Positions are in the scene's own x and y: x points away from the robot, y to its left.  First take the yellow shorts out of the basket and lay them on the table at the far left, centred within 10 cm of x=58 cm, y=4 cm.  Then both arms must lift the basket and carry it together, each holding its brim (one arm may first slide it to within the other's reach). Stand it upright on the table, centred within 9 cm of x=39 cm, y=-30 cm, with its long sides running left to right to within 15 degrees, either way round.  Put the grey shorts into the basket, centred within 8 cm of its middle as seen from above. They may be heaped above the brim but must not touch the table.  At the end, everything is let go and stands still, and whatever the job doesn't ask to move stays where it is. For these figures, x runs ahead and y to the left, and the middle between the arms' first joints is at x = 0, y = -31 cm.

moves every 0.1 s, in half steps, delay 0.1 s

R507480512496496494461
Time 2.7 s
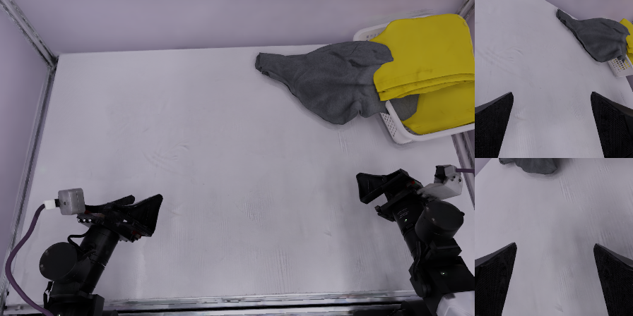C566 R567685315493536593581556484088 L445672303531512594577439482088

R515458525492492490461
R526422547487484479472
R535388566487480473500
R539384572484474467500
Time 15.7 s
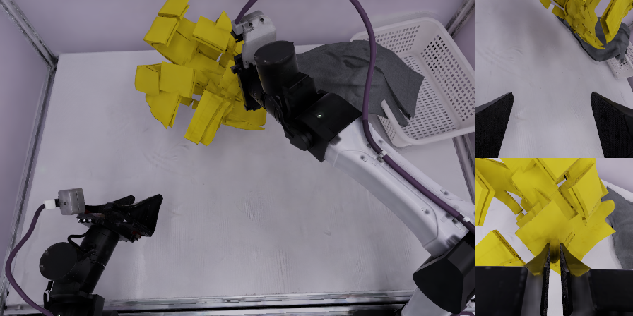C566 R493646354457544579588499548009 L445672303531513594577439482088

R425406550541496528491
R423400552543496530491
R425396552542494532491
R409394554544492534491
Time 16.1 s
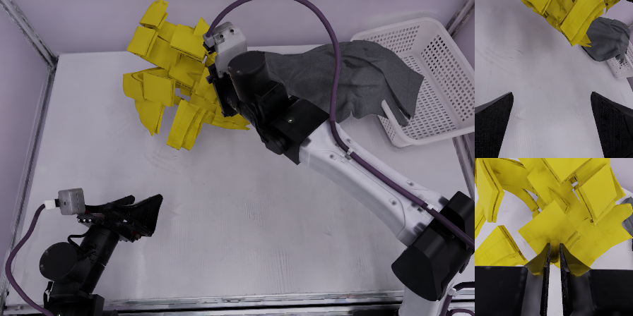C566 R481651354450542576583499555009 L445672303531513594577439482088

R427392551542496532491
R418398542541492532491
R412400538541490532491
R400400543542488534491
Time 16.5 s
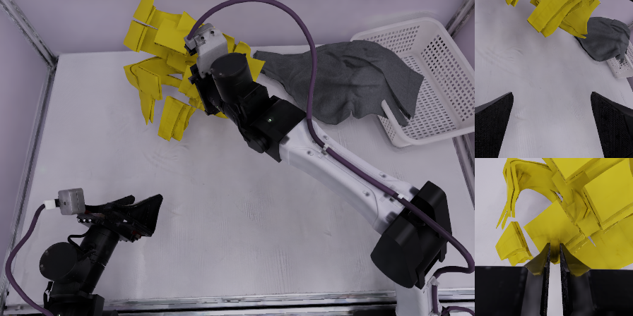C566 R471653357444537574580500560009 L445672303531513594577439482088

R420398542540492534491
R424406540538490534491
R428410543538490534491
R418410548542488538491
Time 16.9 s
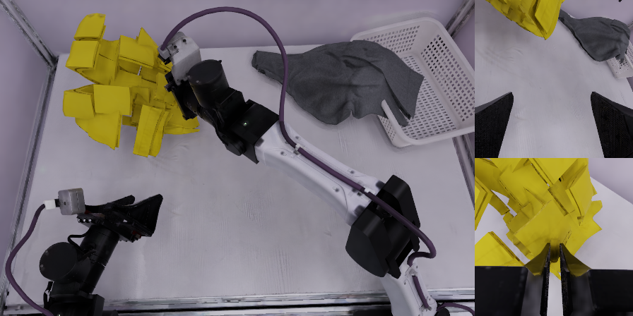C566 R457657356435533569573500568009 L445672303531513594577439482088

R436408547540492536491
R442422545537496532491
R438426539533498530491
R434430539533498532491
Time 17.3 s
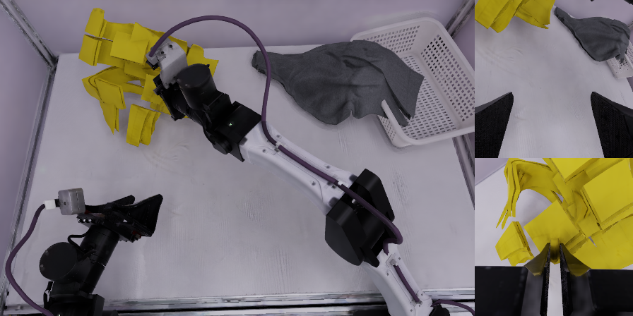C566 R449663360431530566569500572009 L445672303531513594577439482088

R438452535531498530491
R454470532527500525491
R468466537527502525491
R478464537523504523491
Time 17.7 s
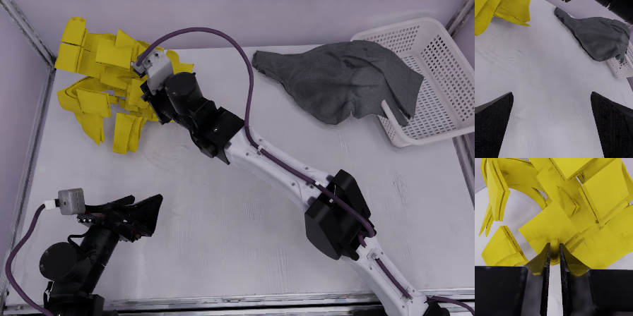C566 R441670361427526563566500575009 L445672303531513594577439482088

R486452535523506523491
R488456535521506521491
R490460534521506519491
R490466536519506517491
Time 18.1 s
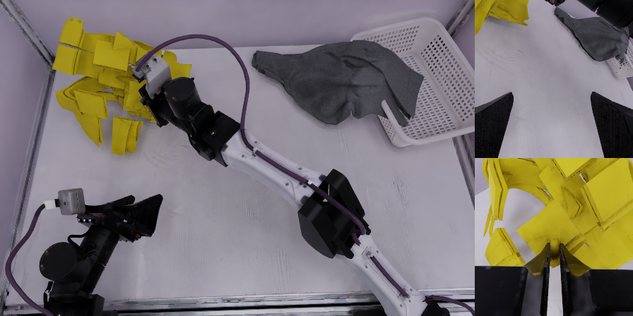C566 R438672361425523562564501577009 L445672303531513594577439482088

R492468536519508517491
R494470536517508515491
R496472534517508515491
R498476534515508513491
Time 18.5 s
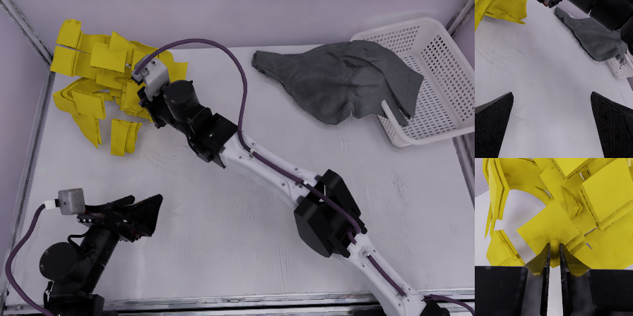C566 R436674361424521561563501578009 L445672303531513594577439482088

R498478536515508513491
R500474536515510513491
R502472534515510513491
R504466532515510513491
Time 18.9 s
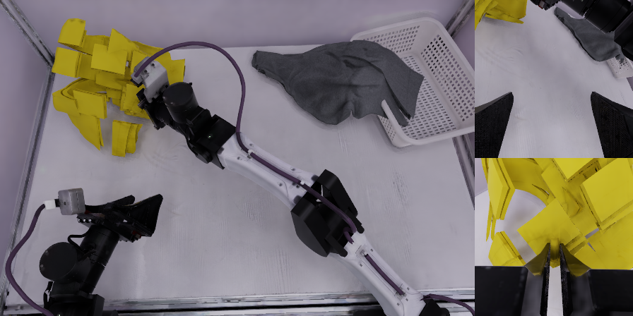C566 R435676362424521561563500578009 L445672303531513594577439482088

R506464532513510513491
R506464532513510513491
R504464532515510513491
R505464530513510513491
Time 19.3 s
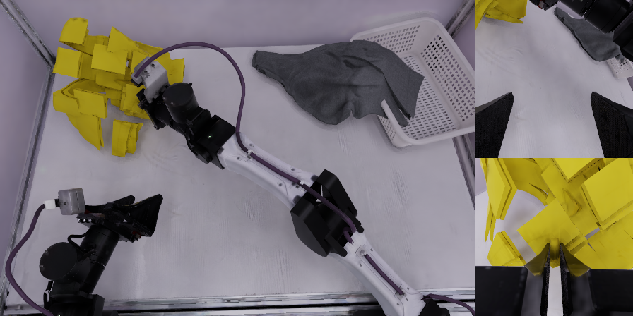C566 R435676362424520561563500578009 L445672303531513594577439482088

R503464524514508511491
R503464518512506511491
R503464512510504508491
R502468510508502508491
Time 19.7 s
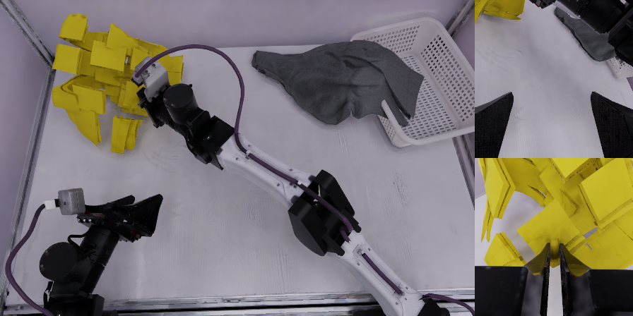C566 R435675364425517564565499576009 L445672303531513594577439482088

R502474506506500506491
R502480504
R502488502
R502494502
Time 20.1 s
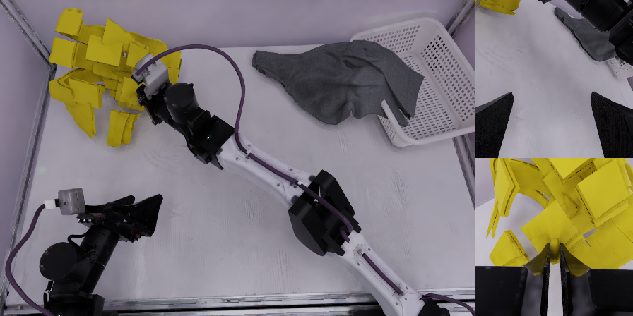C566 R435673365425513565565499576009 L445672303531513594577439482088

R502494500
R502494500
R500496498
R498496496
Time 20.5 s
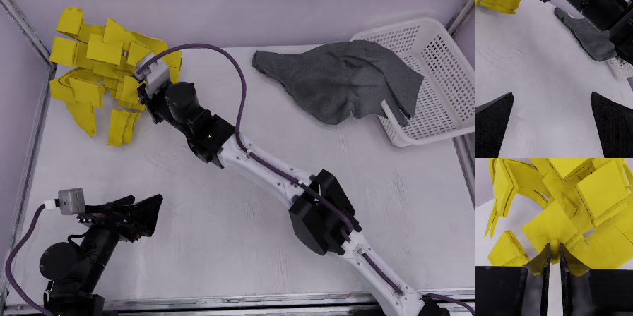C566 R435672366425513565566499575009 L445672303531513594577439482088

R498496496
R498496496
R500496498
R500496498
R500496498
hold
R500496498498500500540
R500498498498500500540
R500498498498500500540
R500500498498500498518
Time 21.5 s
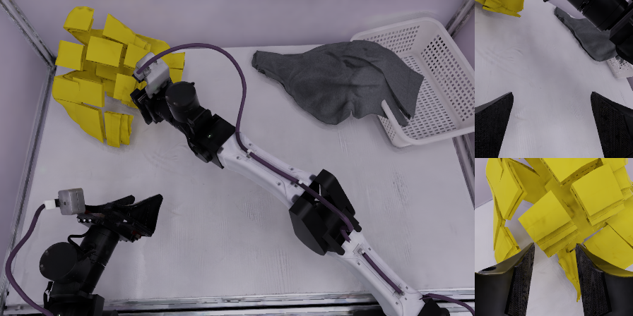C566 R435672366425512565566499576047 L445672303531513594577439482088

R500500498498500498514
R500500498498500498508
R502506498
R500510498
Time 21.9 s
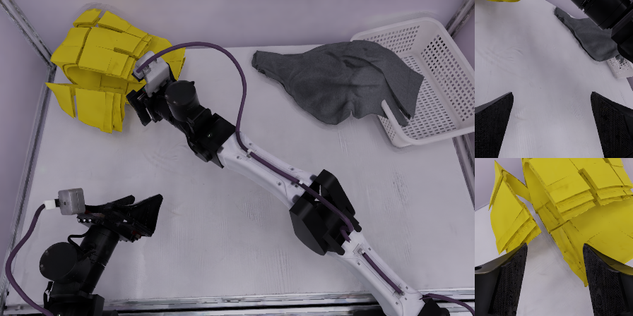C566 R435671366425512565566499576063 L445672303531513594577439482088

R500508498
R519492483
R538478466
R556464451
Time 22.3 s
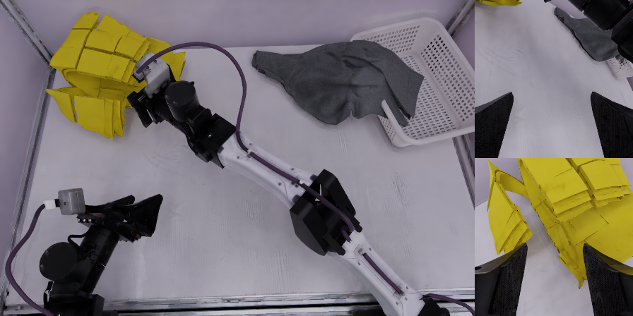C566 R437673364426516565566499576063 L445672303531513594577439482088

R563430447508500508500
R562416451511500513500
R544438466509500512500
R549464472506500504500
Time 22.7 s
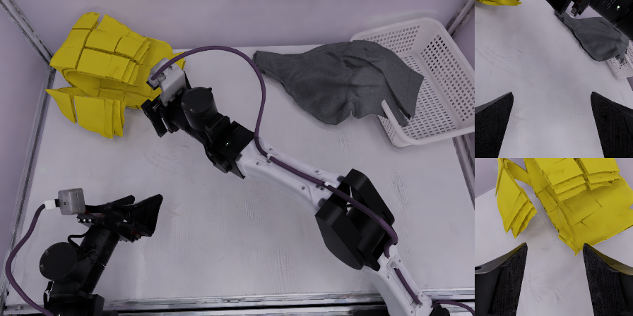C566 R447666355426517565565499576063 L445672303531513594577439482088

R559488475502498496500
R578506468499496488500
R561500477500496490500
R565496479503496486500
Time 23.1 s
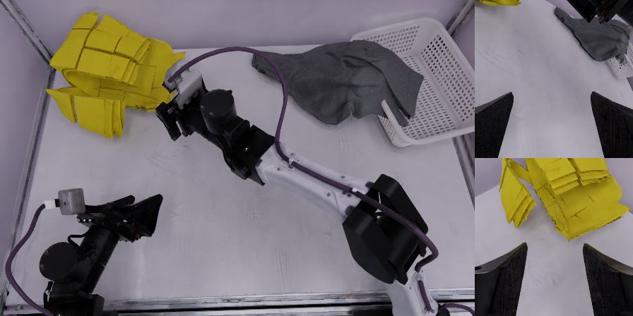C566 R456661351425517564565498576063 L445672303531513594577439482088

R569508479501492480500
R585534472495492470500
R569538481495492474500
R571538481493492472500
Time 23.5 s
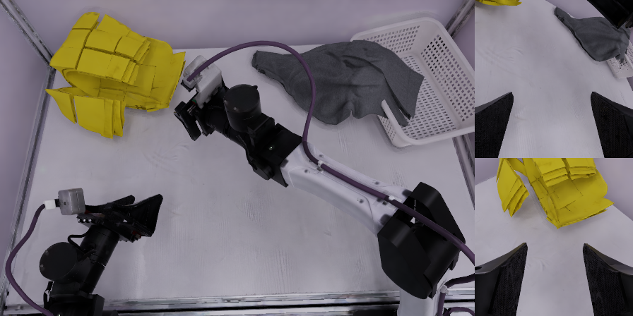C566 R467656349425521563563493577063 L445672303531513594577439482088

R573542478493490470500
R586554470492490464500
R571550475491492470500
R571544477493490472500
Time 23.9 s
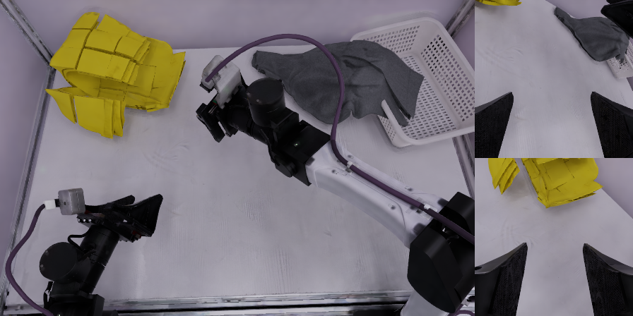C566 R478656347427529561560487579063 L445672303531513594577439482088

R573546476491490470500
R590556470490488465500
R571552475489490469500
R573548474491490470500
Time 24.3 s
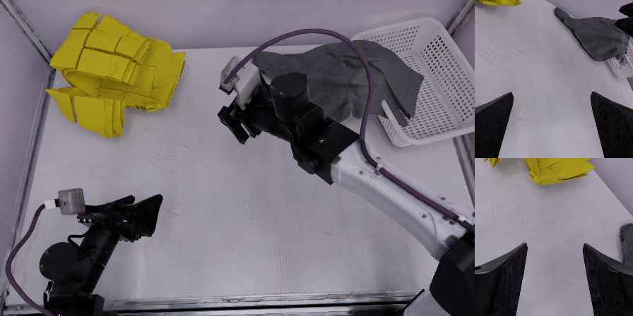C566 R490656345429538559556481580063 L445672303531513594577439482088

R574552470489488469500
R588558466488488465500
R571554473487490471500
R571550471489490469500
